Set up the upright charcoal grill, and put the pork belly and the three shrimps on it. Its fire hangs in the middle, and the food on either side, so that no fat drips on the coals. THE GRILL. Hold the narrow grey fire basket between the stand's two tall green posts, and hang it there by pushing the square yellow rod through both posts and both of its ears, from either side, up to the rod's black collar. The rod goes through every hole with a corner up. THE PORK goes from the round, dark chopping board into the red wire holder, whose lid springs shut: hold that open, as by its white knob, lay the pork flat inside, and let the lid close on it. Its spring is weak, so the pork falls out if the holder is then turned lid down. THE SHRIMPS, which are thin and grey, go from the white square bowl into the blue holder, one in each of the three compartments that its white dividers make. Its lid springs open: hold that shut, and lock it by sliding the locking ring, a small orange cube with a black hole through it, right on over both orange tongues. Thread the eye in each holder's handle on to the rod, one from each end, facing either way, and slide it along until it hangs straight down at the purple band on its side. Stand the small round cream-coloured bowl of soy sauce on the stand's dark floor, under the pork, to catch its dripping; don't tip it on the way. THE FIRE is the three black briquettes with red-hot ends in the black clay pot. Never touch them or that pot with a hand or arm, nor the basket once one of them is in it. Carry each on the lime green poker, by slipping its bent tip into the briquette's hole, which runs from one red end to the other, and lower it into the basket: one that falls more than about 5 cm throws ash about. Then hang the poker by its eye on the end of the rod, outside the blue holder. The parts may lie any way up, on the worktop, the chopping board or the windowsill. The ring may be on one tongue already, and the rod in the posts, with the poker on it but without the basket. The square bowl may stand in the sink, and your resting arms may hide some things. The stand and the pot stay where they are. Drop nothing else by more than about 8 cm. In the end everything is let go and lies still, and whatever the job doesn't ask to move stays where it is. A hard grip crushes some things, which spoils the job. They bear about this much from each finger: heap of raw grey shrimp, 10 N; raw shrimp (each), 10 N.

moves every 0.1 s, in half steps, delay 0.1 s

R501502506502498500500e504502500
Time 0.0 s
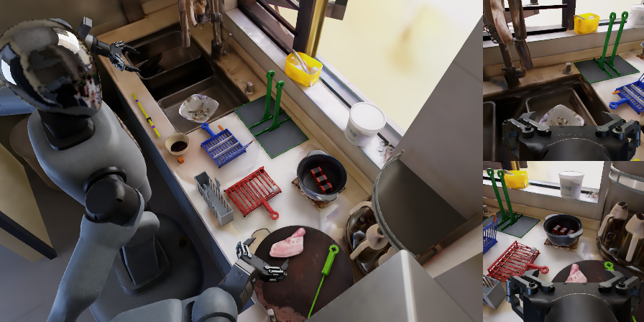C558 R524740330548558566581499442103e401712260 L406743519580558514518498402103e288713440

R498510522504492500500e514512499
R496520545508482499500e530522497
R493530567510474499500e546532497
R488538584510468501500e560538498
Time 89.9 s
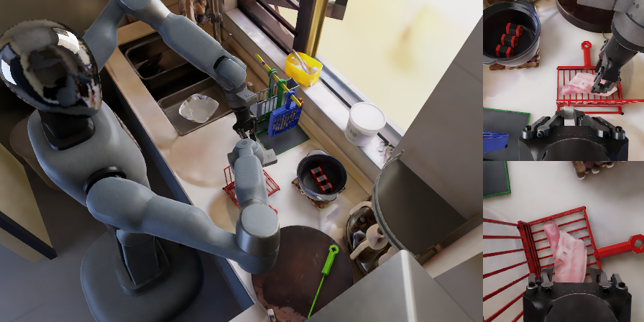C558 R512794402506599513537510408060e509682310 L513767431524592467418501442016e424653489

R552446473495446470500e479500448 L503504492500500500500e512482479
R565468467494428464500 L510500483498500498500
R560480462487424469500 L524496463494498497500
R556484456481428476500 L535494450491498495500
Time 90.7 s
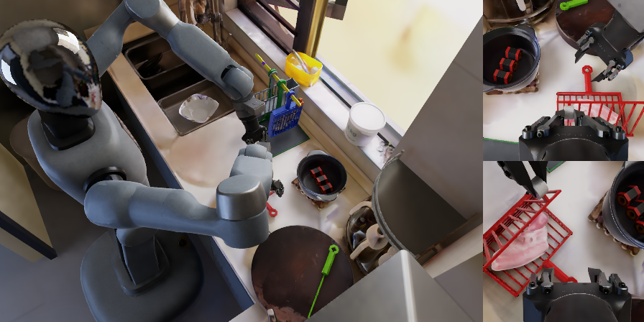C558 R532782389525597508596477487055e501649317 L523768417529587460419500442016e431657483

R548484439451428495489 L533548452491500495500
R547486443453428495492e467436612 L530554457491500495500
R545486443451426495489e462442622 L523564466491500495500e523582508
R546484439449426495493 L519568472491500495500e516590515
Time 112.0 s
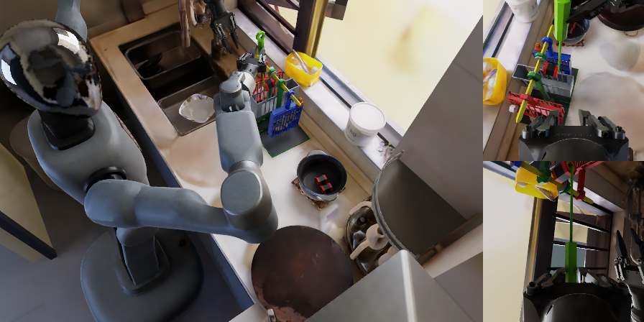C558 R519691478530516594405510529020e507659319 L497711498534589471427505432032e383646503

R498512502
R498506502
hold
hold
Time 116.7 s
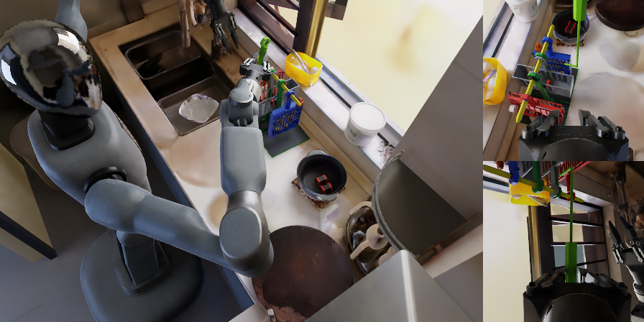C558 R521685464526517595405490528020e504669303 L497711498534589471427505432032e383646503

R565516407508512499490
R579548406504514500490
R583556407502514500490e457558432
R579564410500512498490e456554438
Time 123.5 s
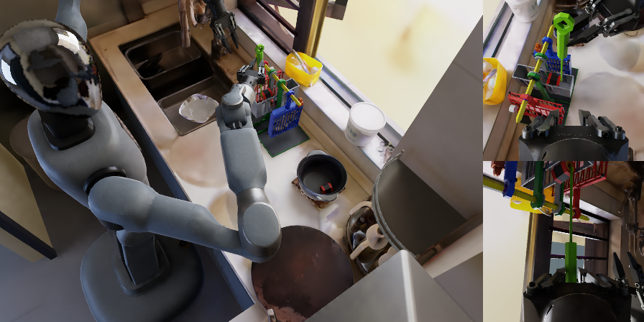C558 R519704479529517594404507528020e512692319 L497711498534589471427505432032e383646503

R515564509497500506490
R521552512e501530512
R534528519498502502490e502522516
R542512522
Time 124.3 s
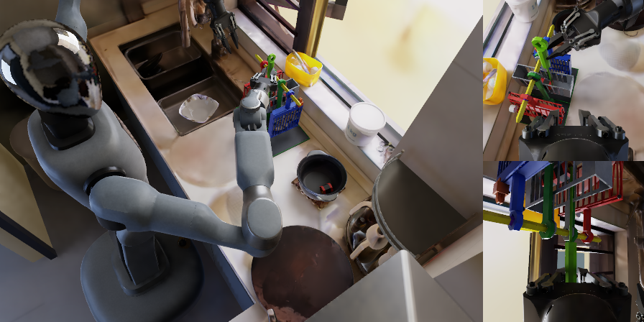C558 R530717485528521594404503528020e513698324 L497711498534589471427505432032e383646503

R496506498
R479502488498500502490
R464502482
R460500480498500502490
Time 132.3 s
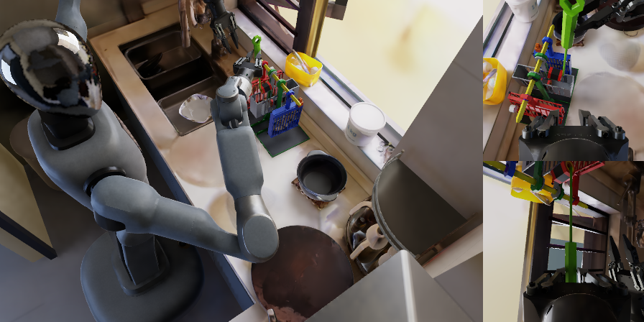C558 R516693477529516594404509528020e511706321 L497711498534589471427505432032e383646503

hold
hold
R502514500
R502528502500502502490
R504556504499500506490
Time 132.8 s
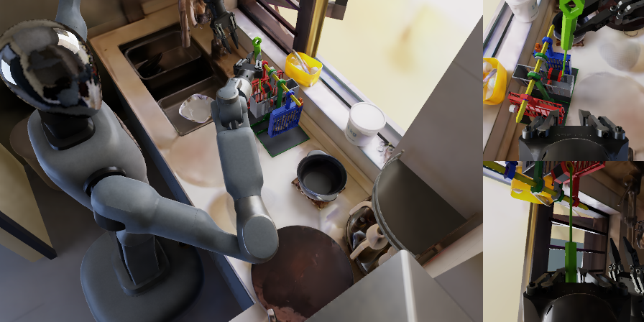C558 R516695477530515594405509528020e511707320 L497711498534589471427505432032e383646503

R507570505497500506490
R513582505495500507490
R513578505497500506490
R519564508497500506490
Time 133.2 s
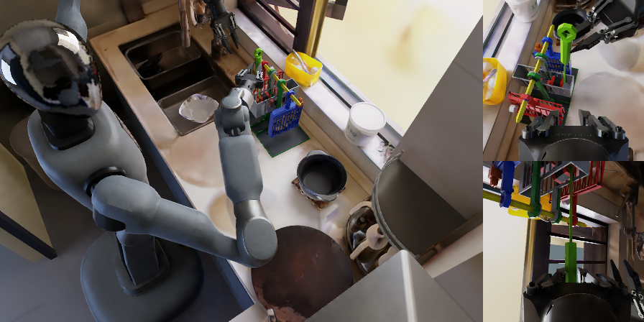C558 R517708478529518594404505528020e510711320 L497711498534589471427505432032e383646503

R525550512496502504490
R536524518498502502490
R540514522498500504490
R536508516498500504490
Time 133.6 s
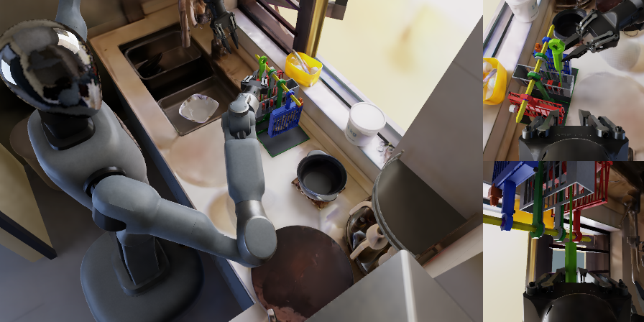C558 R522717481528521594404503528020e509714321 L497711498534589471427505432032e383646503

R525512510498500504490
R496508498
R479504488498500502490
R462502482
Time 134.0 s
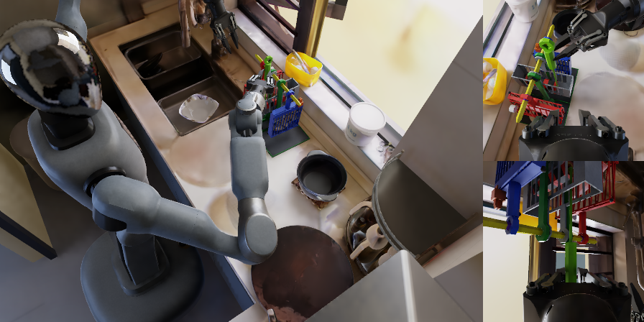C558 R525718482528522593404501528020e510713322 L497711498534589471427505432032e383646503

R460500478498500502490
R468500483
R479500490
R491500495
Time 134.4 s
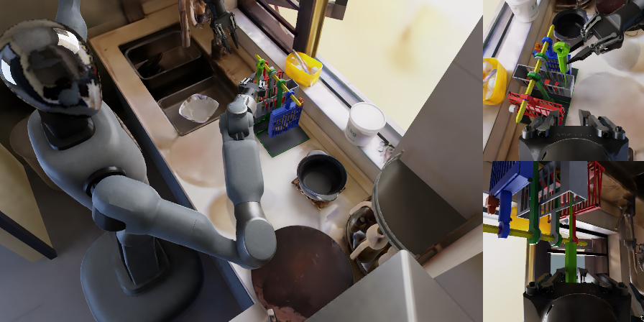C558 R519718479527524593404500528020e509714320 L497711498534589471427505432032e383646503

hold
hold
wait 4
R500486498
R498470498
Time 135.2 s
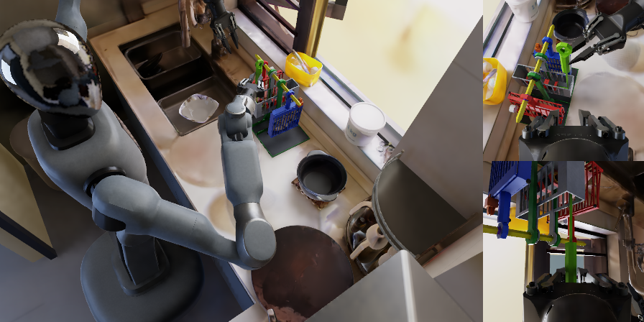C558 R518718478527524593404500528020e509713319 L497711498534589471427505432032e383646503

R498436500503500494490
R498414500505500491490
R500392500505502491490
R502380502505506491490
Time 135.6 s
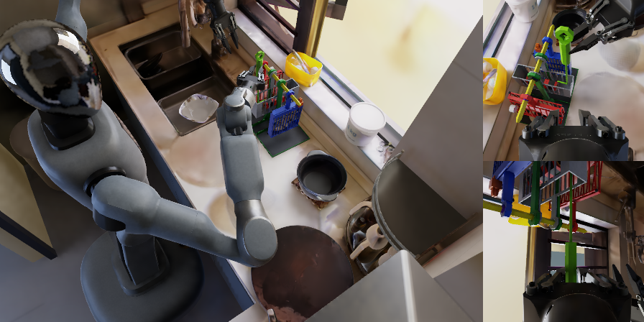C558 R518706477529522593404502529020e510710321 L497711498534589471427505432032e383646503

R507372489504516496490
R508376477502524500490
R518428456502514500490
R526486437e488470423
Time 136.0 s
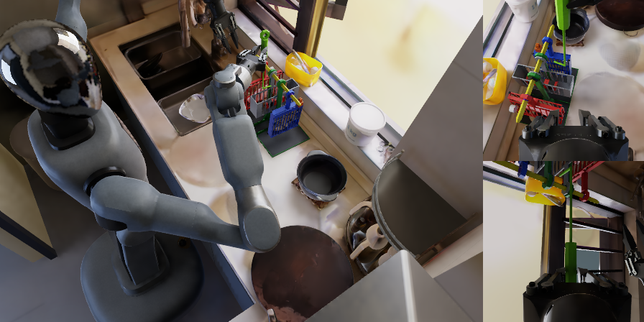C558 R521684474540520589408503540020e512703324 L497711498534589471427505432032e383646503

R549550413498496500490e467486369
R549574407498490500490
R554596402498490502490
R554596402498490502490
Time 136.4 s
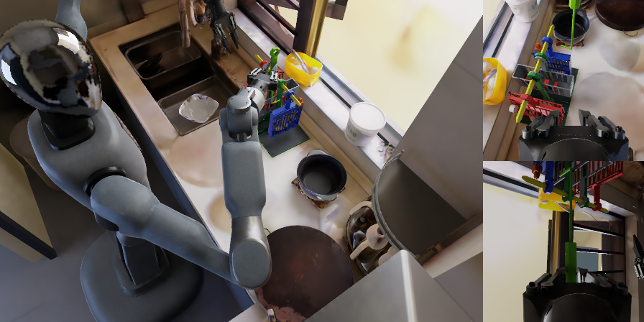C558 R529692457536520591407503536020e505700302 L497711498534589471427505432032e383646503

R555598410496490502490
R560598420496492502490
R561604448498496504490
R561608472498498504490
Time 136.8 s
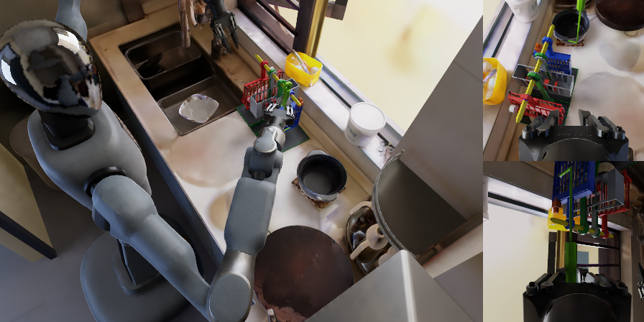C558 R540710441529521593404503529020e494701285 L497711498534589471427505432032e383646503

R557616508
R560618532
R554620553498498504490e533566567
R558620556e530570575
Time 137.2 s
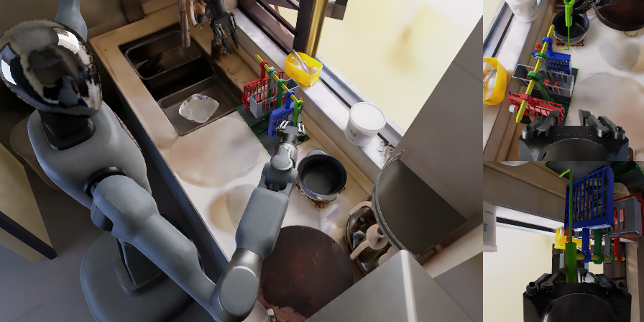C558 R550732443527522594404502527020e496706289 L497711498534589471427505432032e383646503

R535576547
R512540535
R500510520
R499504508
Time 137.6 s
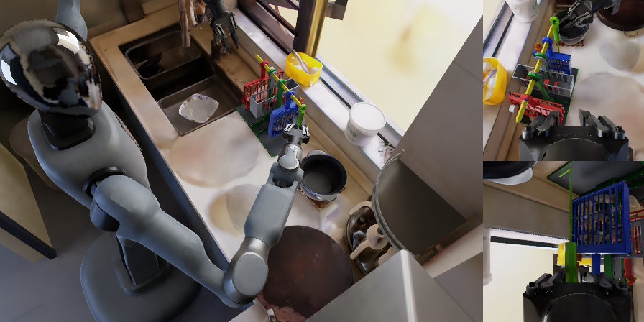C558 R556745452527522594404501527020e500715299 L497711498534589471427505432032e383646503

hold
hold
hold
R497498506498502500490
R495496511
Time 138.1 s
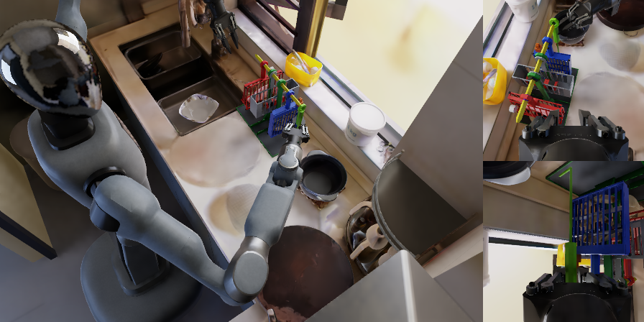C558 R556745452527523593404501528020e500716300 L497711498534589471427505432032e383646503

R486494520
R486498522
R484500526
R483500528
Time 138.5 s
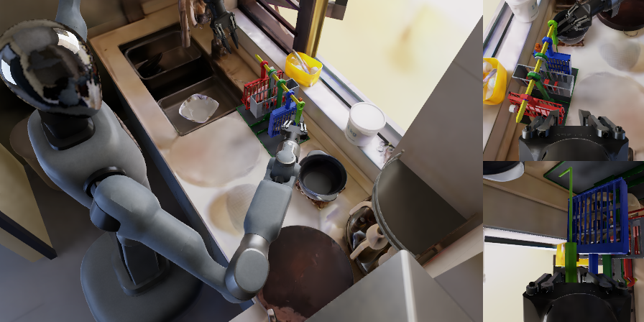C558 R554745455528523593404501529020e501716301 L497711498534589471427505432032e383646503

R483500526
R484500524
R491500513
R495500507
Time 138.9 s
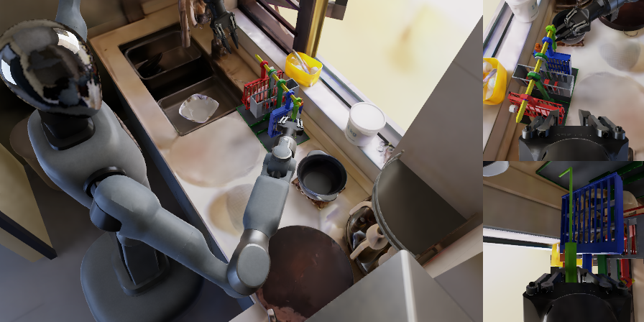C558 R552745460528523593404501528020e502717304 L497711498534589471427505432032e383646503

hold
hold
R498500502498500498517
R498500502498500498517
R496498502500500500515
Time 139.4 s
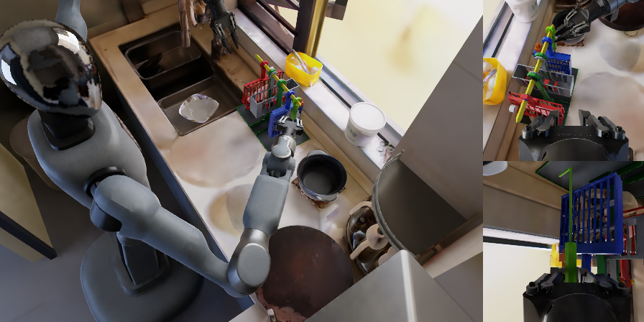C558 R552745460528524593404502529025e502717305 L497711498534589471427505432032e383646503

R498502500500500500505
hold
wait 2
R497498488
R494496477
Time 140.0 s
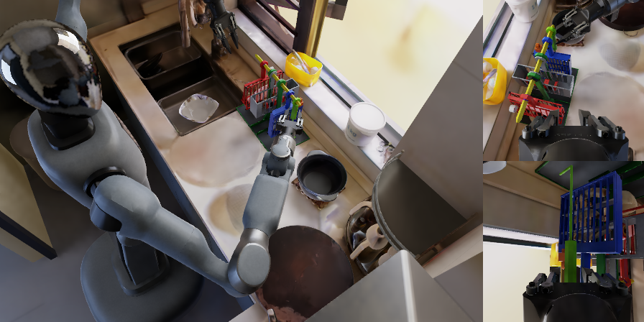C558 R551745460528523593404502528035e502717304 L497711498534589471427505432032e383646503

R485488453
R476478438
R459468434
R445462435
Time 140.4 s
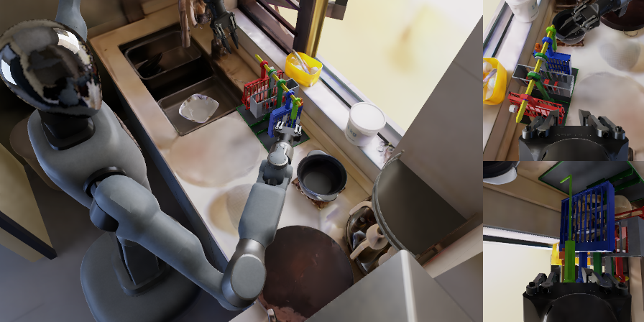C558 R548743450529524593404502529035e498713295 L497711498534589471427505432032e383646503

R444464445
R451466451
R463476468
R476484480
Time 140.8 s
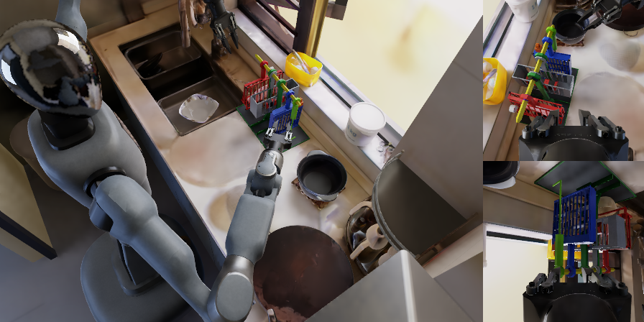C558 R539737439528524593404502529035e492707284 L497711498534589471427505432032e383646503

R489492491
R500494496
R502496498
R502496498
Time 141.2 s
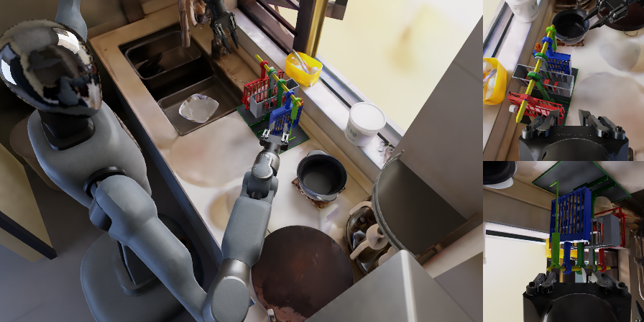C558 R536736438528524593404502528035e490705281 L497711498534589471427505432032e383646503

R502496500
R502496500
hold
hold
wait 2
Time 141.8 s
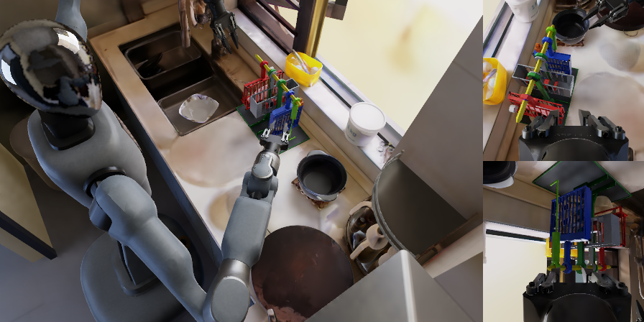C558 R536735438528524593404502528035e490705281 L497711498534589471427505432032e383646503

hold
hold
hold
hold
